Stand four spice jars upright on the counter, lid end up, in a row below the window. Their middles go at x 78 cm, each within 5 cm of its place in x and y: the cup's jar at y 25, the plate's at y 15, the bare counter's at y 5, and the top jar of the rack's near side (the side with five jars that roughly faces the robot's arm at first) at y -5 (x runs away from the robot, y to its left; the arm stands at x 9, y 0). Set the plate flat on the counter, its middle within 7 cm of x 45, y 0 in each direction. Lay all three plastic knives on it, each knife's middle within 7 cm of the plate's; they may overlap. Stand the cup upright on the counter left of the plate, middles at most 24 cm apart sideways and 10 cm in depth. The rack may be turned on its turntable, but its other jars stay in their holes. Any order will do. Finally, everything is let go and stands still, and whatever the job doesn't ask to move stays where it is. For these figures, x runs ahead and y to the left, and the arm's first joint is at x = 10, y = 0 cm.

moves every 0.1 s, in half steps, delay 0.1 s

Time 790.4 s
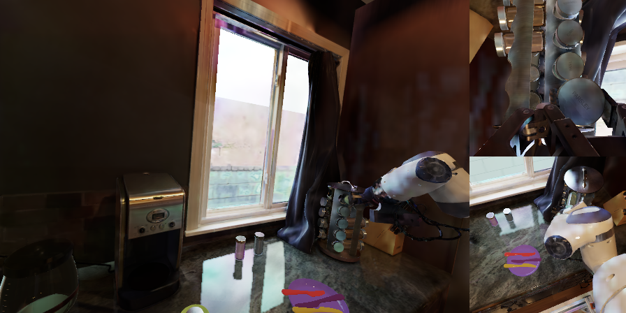C505 R632559436509556583401501510045e648471292

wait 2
R498498477
R497494451
R486498436496496491490
R474500430493492480490
R464510450488486469490
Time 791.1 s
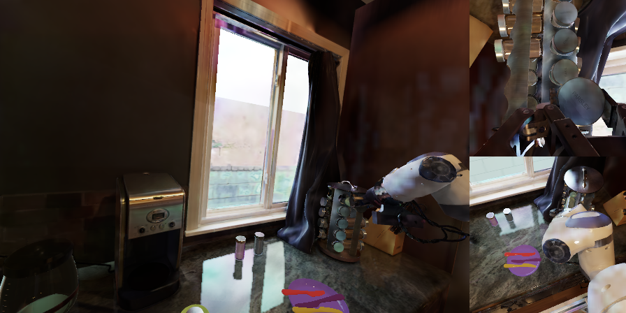C505 R630560431509558581400503509045e645471288

R456522470485482462490
R454532491481478457490
R452538502478476456490
R452542512477476458490
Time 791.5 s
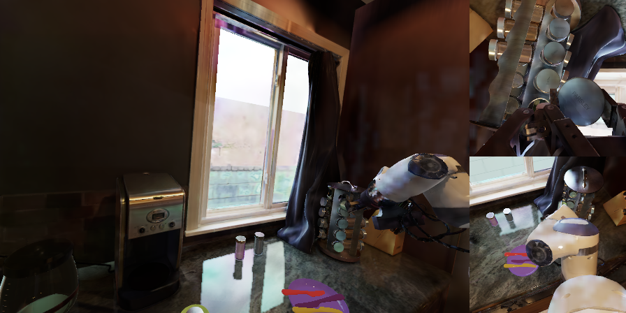C505 R622562426512562578402521498045e634471284

R454546516477476458490
R454548518474474457490
R452546522474474457490
R447542529474472457490
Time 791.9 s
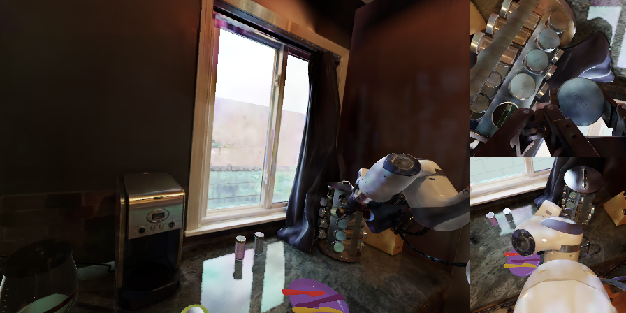C505 R615568427516568572410540482045e630470289

R441540530475472459490
R439540534474470460490
R440542536472470461490
R441542538472470461490
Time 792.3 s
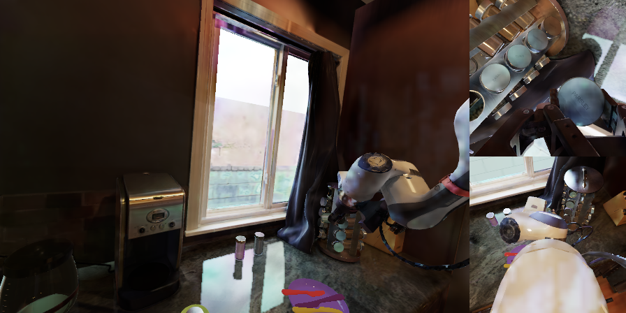C505 R608573429520573566424554463045e630467297

R439544539472470461490
R440544540472470464490
R440546540472470464490
R442544542472468464490
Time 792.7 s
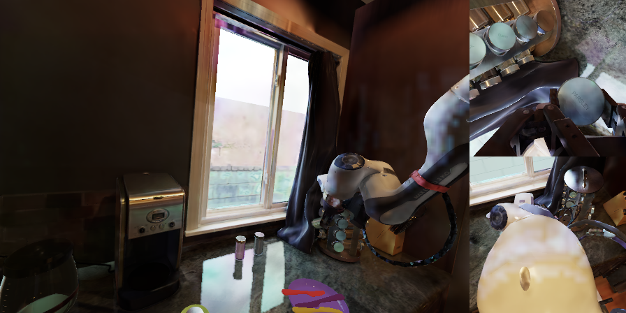C505 R600579432523577559442560444045e628466308

R443546544470468465490
R441546545470468465490
R442546546470468465490
R443546548468468466490
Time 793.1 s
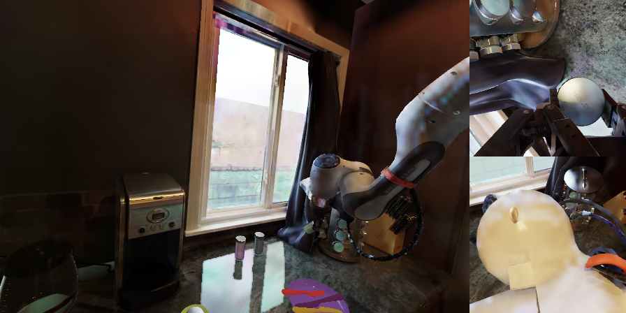C505 R593585437527581552463558427045e625466321

R443546548468468466490
R445546550468468469490
R445546550468466469490
R446546551468466469490
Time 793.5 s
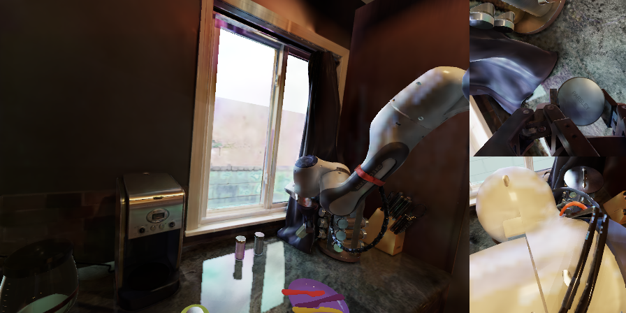C505 R586590442531584544486550414045e620469333

R446546551466466470490
R446548551467466472490
R446548551466466473490
R446548551466466473490
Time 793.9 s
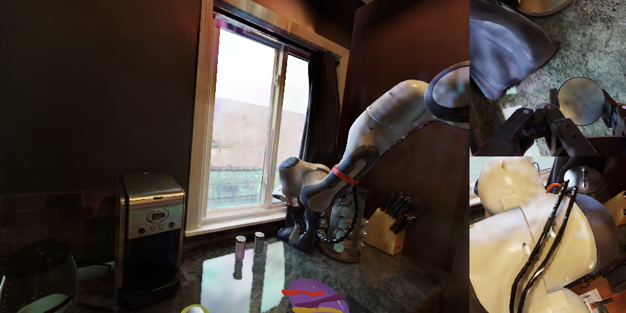C505 R580596448535586536509535407045e616474344

R446548551464468474490
R444550555464468474490
R442554559465466476490
R441558565469472481490
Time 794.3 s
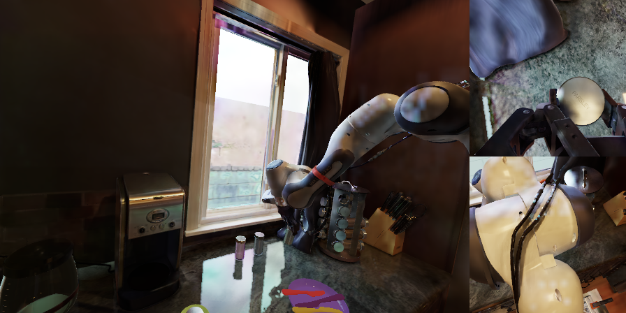C505 R574601455539588528530516406045e611481356

R443558565476478483490
R454548555481486487490
R461542548487494489490
R465534540493498493490
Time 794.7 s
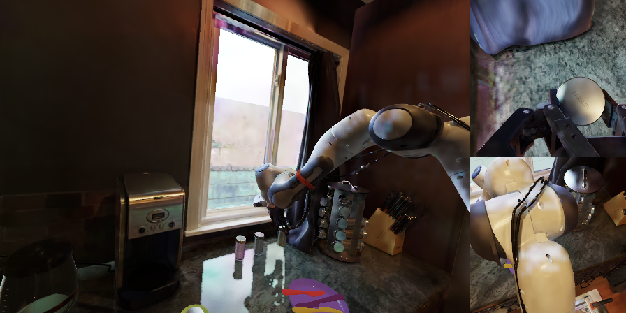C505 R568608463542588523542503409045e606490366

R470528534496500495490
R474522529498502494490
R478520521498502494490
R480516517498502494490
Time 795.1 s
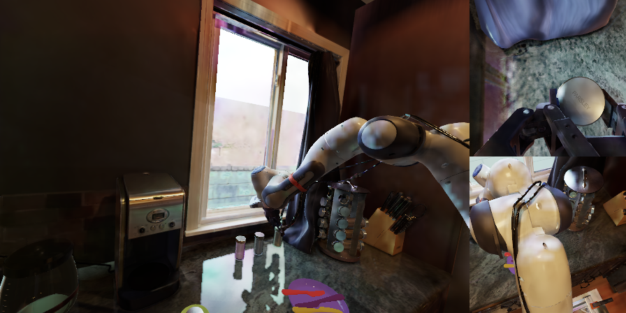C505 R565611468542588522544501410045e604496371

R484518512498502494490
R486522508498502494490
R487524507500502493490
R488524504500502493490
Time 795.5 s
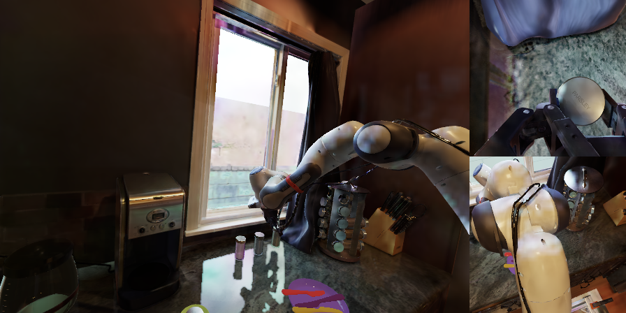C505 R564613470541588521544501410045e603499373

R491518501500502493490
R493512500500502493490
R496506501500502493490
R496504501501502494490
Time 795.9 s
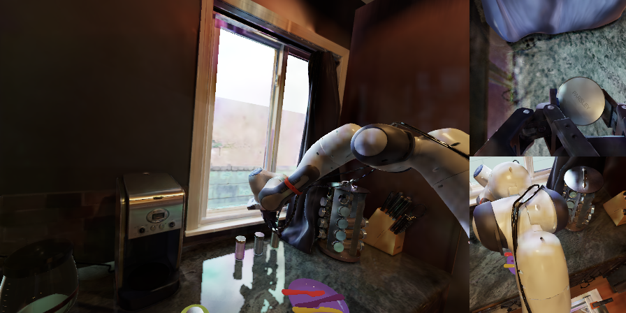C505 R563615471541589521544501410045e602501374

R496504498501502494490
R496506498500502493490
R496506498501502494490
R496506501
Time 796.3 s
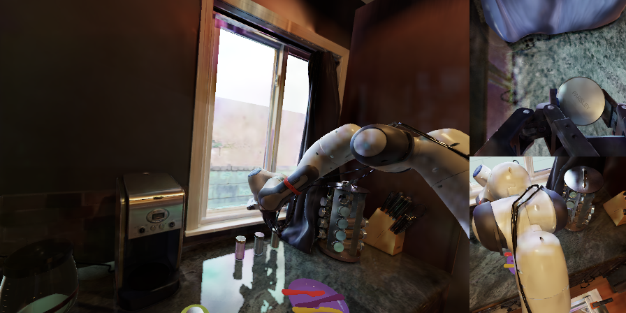C505 R563615470542588520544500410045e602501374

R500504503503502498521
R502500503503504498521
R504498502502504499521
R503498500502502499514
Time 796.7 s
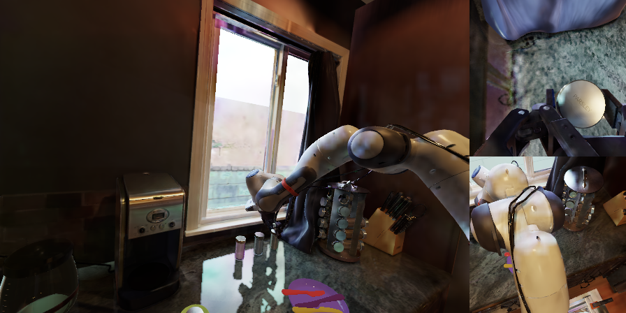C505 R562615471544587520543499410056e600502374

R502500499500500500505
hold
R500504497
R500504497
hold
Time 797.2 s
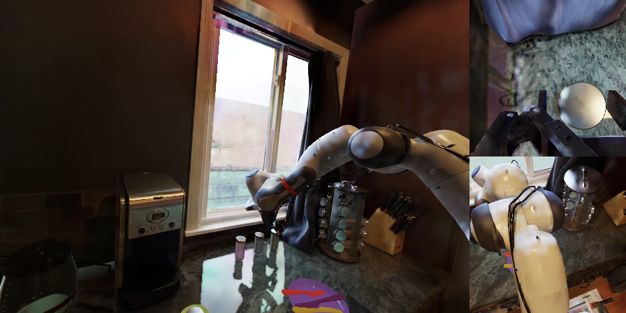C505 R562615471544587520543499410066e600502374

hold
hold
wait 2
R483466490
R466434480
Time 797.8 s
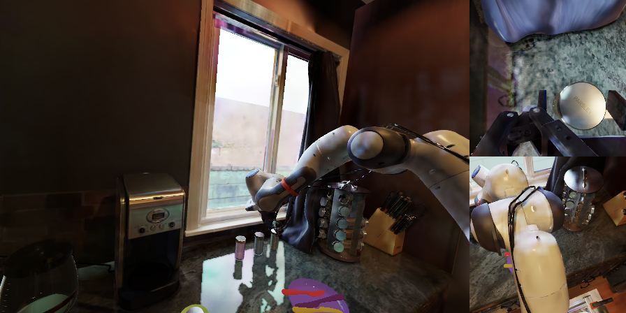C505 R562615471544587520543499410066e600502374

R451424459502504503500
R444422442502508506500
R442442423503514510500
R449460411499516513500
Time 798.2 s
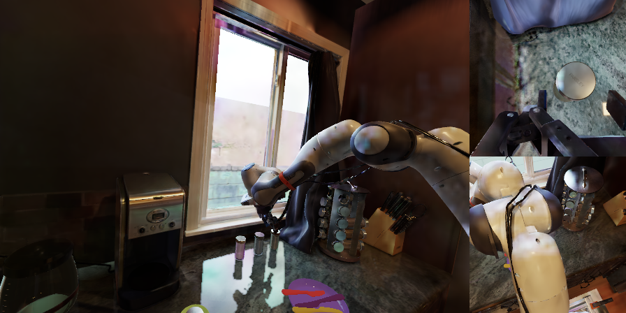C505 R555607467543588522542502409066e599499371

R457478403499518513523
R463484401499518513523
R463488401499518513520
R460488400501518514510
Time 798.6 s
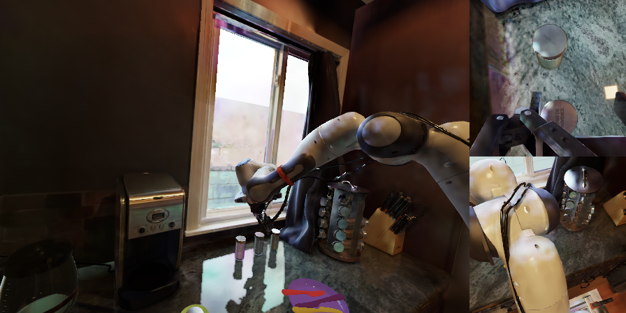C505 R546604455540590519534505406083e598495367

R459488402502518516500
R457488403500518517500
R458488404500518517500
R458488407500518517500
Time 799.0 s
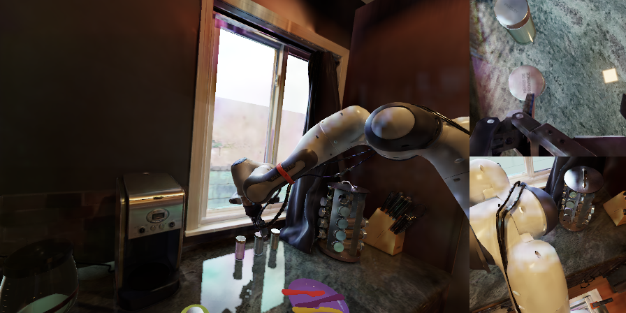C505 R538604442536592516525507403088e598491362

R456488408503520518500
R455488407503520518500
R455488407502520516500
R457486406500518517500
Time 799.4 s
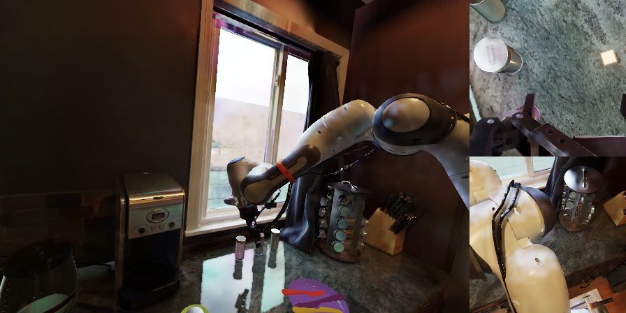C505 R530604430532594514515510402088e597488358

R456486408500518517500
R457486410500518517500
R457488410500520517500
R457488410499520516500
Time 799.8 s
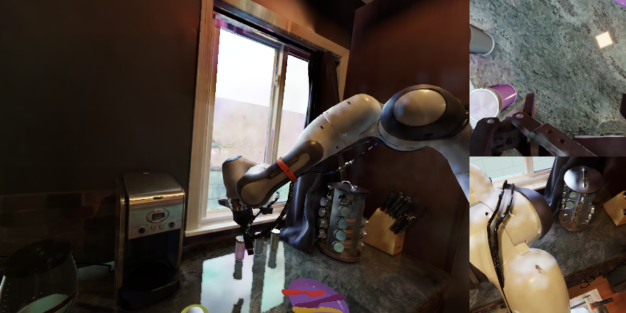C505 R522603417527596512505511401088e597485354

R457488410499520516500
R456488411499520516500
R456488411499520516500
R456486411499520516500
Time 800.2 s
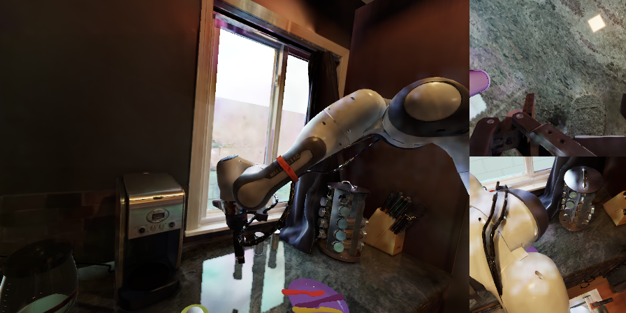C505 R515603404522597509495511401088e596483350

R454486412499520516500
R454486412499520516500
R455486414499520516500
R455488414499520516500
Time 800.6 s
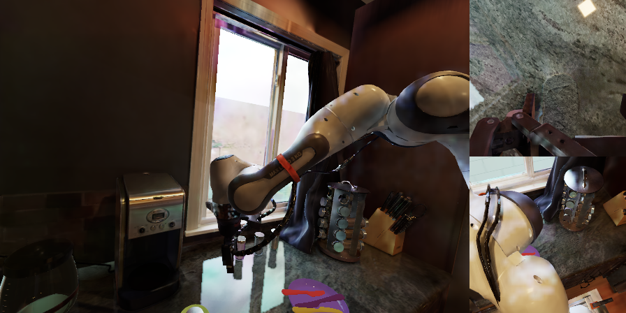C505 R507603391517598507485510402088e595482347

R455488414498520514500
R455488414498520514500
R455486414496520515500
R455486414496520515500
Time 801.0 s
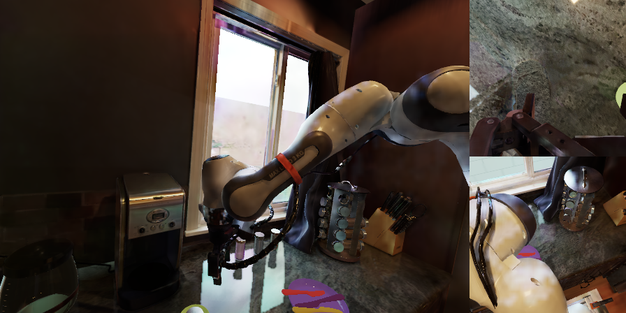C505 R499603379512599505475508404088e593482344

R456486416496520515500
R457488420497520512500
R471488442497516510500
R475492449497514510500
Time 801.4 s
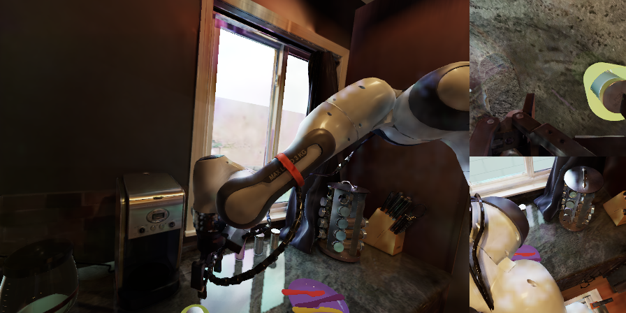C505 R492602367507600503466505406088e591481342

R476494456497514510500
R476498456495512511500
R478498459496510508500
R483506466496508508500e494498485
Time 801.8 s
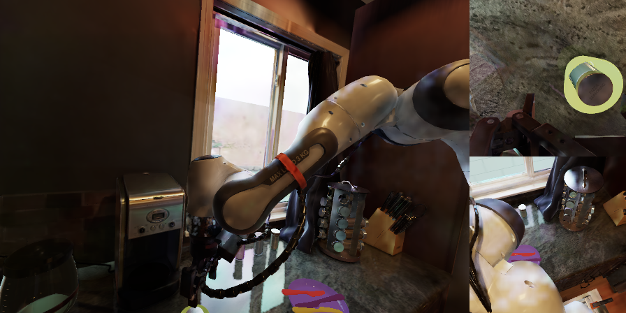C505 R488602360504600502460504408088e590481340

R486510473495506506500e493500487
R489514481496506505500
R491516487496506505500
R490518490496504505500
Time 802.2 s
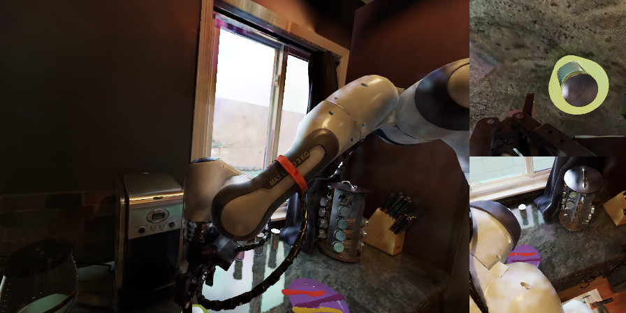C505 R486603356503600501458503409088e589482339

R490518490496504505500
R491516491496504505500
R491510494498504504500
R492506496
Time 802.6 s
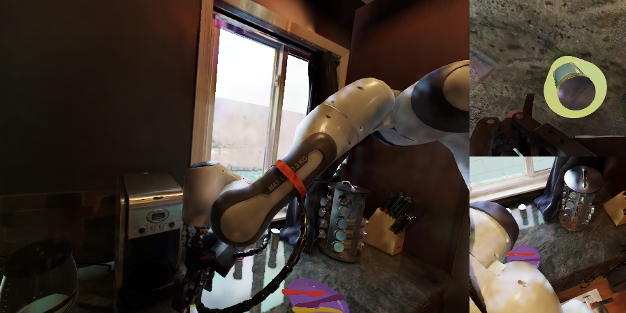C505 R486606355503600501457502410088e588482339

R493502497
R493500497
R493500500
R494500499
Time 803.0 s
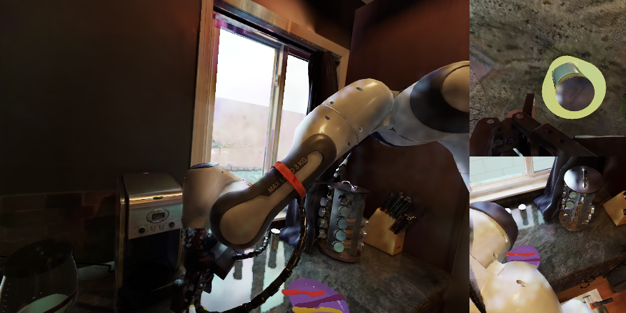C505 R485606355502600501456501410088e588483339

hold
hold
hold
hold
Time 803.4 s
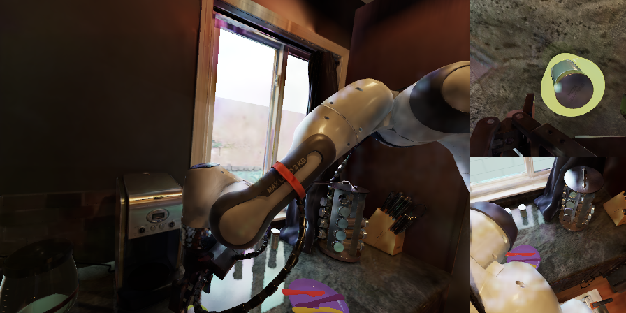C505 R484606355501600500455501411088e588483339

hold
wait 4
R503518500
R506534501
R506534501
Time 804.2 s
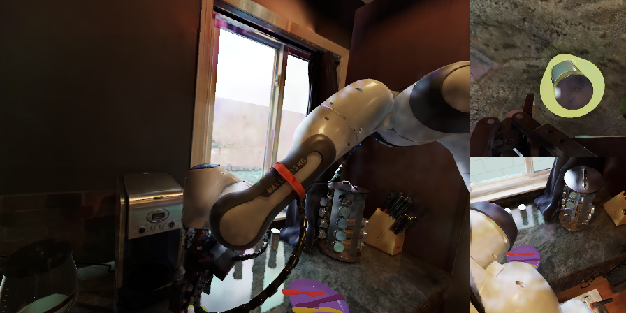C505 R485607355501600500455500411088e587483339

R501540502
R497538502
R495536504
R495532504
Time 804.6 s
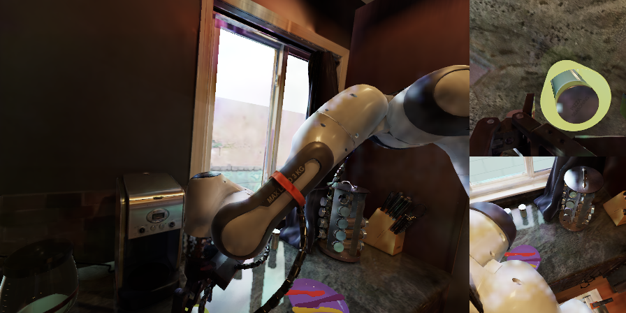C505 R486612354501600499455499411088e586484340

R496528505
R496524505
R496524505
R495524504
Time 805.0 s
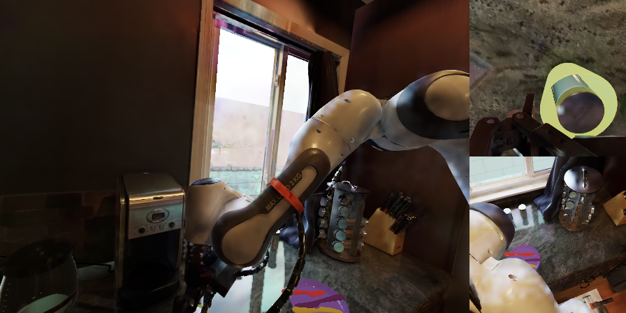C505 R486616354501600498455499410088e585486341

R495522504
R495516504
R495510504
R495506506
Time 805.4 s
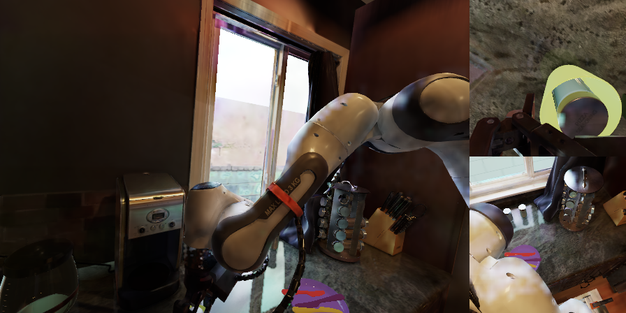C505 R486618354501600498456499410088e584487342

R495504506
R495504504
R494504502
R496502501
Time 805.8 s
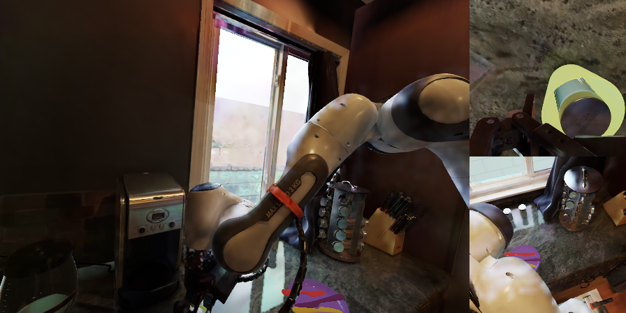C505 R486618355501600500456500410088e584487342

R494500502
R494500502
R496500501
hold
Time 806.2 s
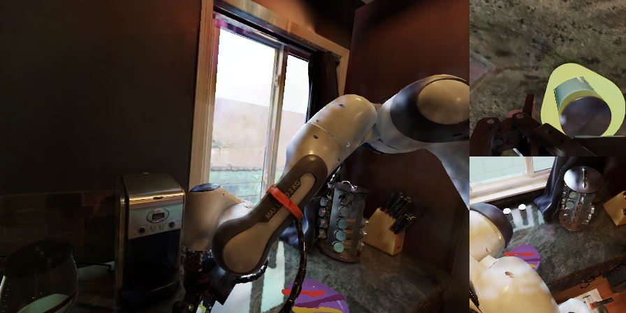C505 R485619355501600500456500410088e583487342

hold
hold
hold
R503498500500498500460
R503498500500498500460
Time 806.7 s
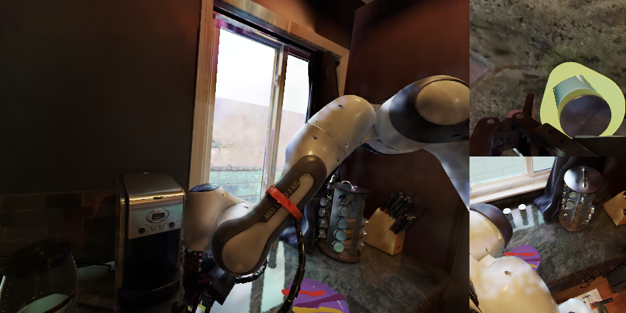C505 R485619355501600500456500410087e583487342

R503498500500498500460
R503498500500500500460
R503498500500500500460
R503498500500500500460
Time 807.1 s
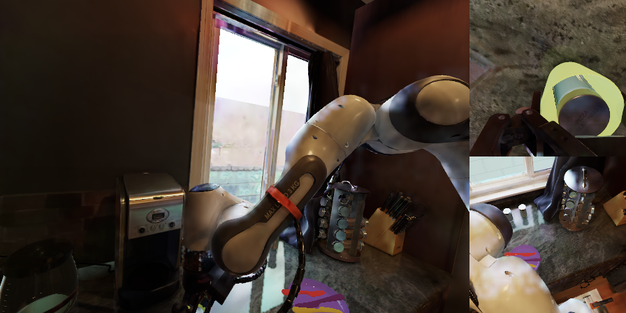C505 R485619355501600500456500410076e583487342

R503466500
R503434500
R504436499
R506444498
R510462497
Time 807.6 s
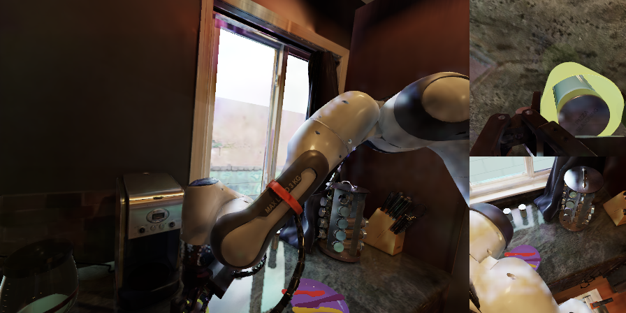C505 R484614355500600501456501410076e584486341

R510476497
R512484496
R512486496
R510486497
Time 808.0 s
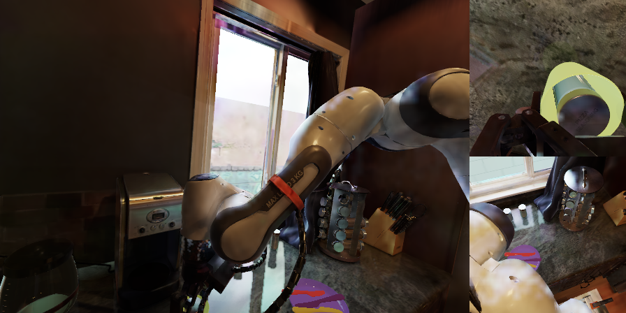C505 R484612355500600501455501411076e585485341

R509486499
R506492498
R506496498
R503500498
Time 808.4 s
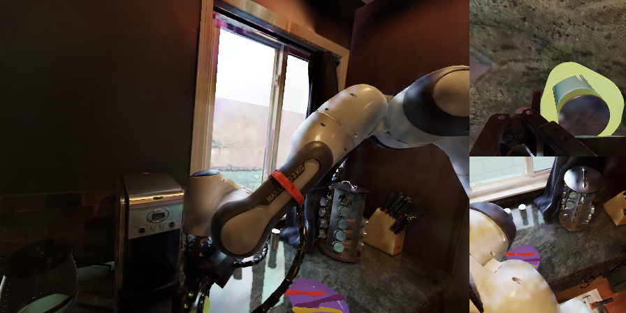C505 R485610355501600500455500410076e586484340

hold
hold
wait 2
R524502510501504502490
R549502517501508502490
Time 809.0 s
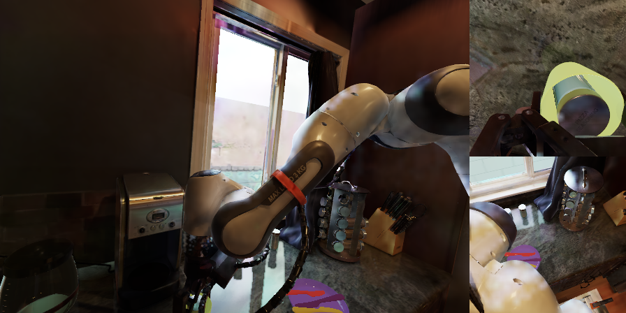C505 R486610355501600500456501410076e587483340

R573502526500512503490
R587498529500514503490
R593496529502516503490
R593494527502516503490
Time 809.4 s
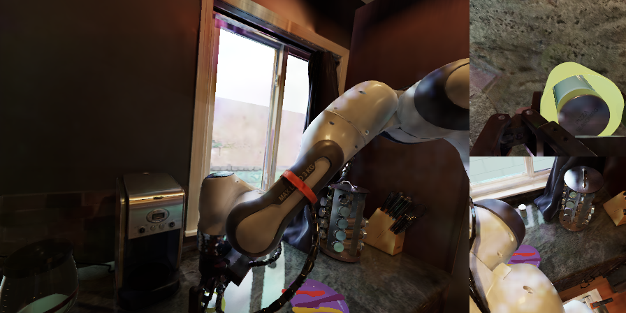C505 R496612359502600499450500413076e592480339

R594494524504516505490
R592492525504516505490
R592492525504514505490
R591492528504514505490
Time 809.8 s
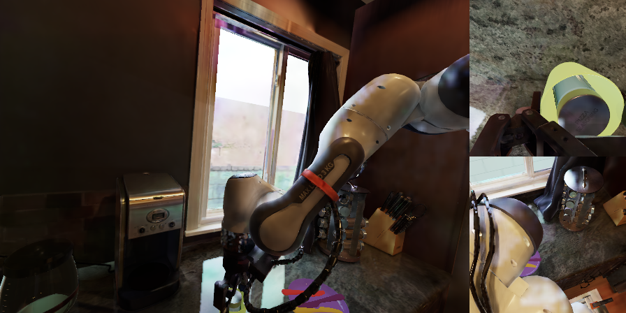C505 R510612363502600498443500418076e599475336

R590492529504514505490
R588494530505516504490
R587496531505516504490
R577496528505514504490
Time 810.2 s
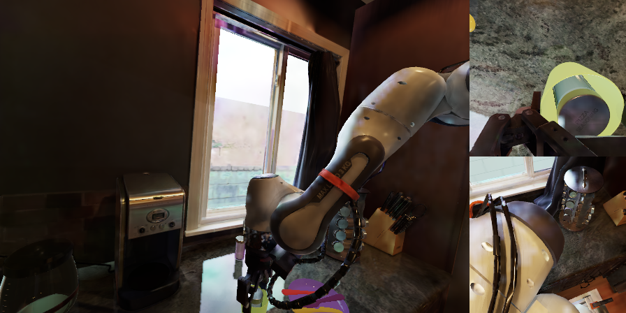C505 R525612366503600498436500423076e606471331

R558496522504510505490
R544502520505508506490
R532508517505506506490
R525512514504504505490
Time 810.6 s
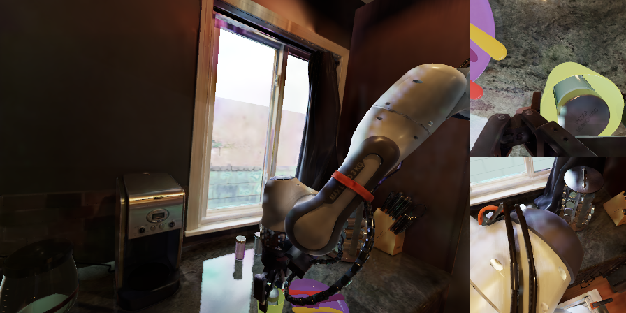C505 R535613369502600498431500427076e610470327

R518512514504504505490
R512508513504504505490
R502504513
R495504511
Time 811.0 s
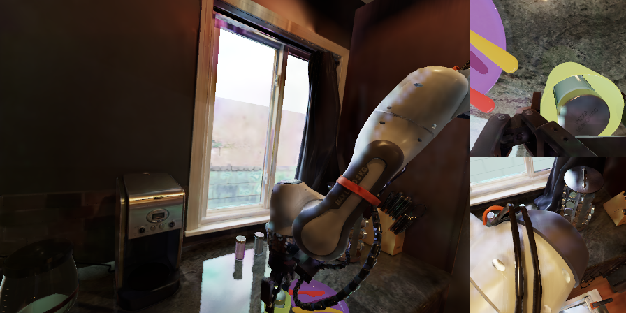C505 R540615370502600499430500429076e611469327

R490508510
R490512510
R488516511
R488516511
